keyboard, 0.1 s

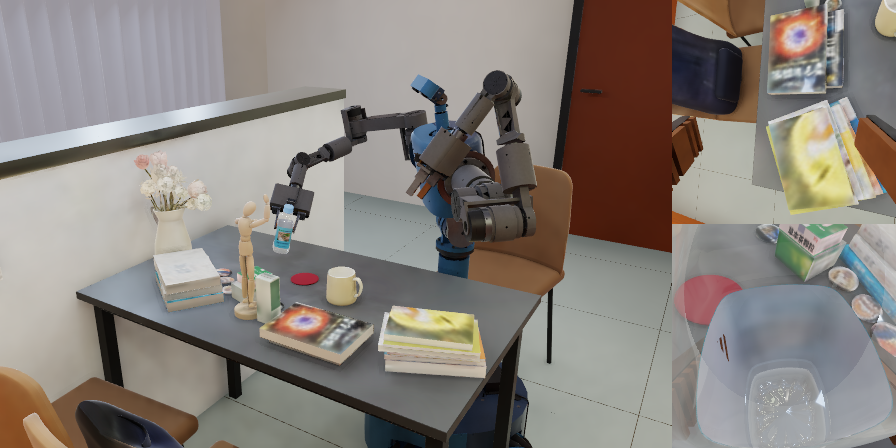R -168 688 1858, -17 58 -80, -98 -22 5, 54. L 186 402 1319, -56 82 -6, 44 36 82, 68. Camera 815, 0 34 94, 100 0 0

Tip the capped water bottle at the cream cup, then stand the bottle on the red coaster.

R> d7 f2 s18 i3 q3 j4 x41
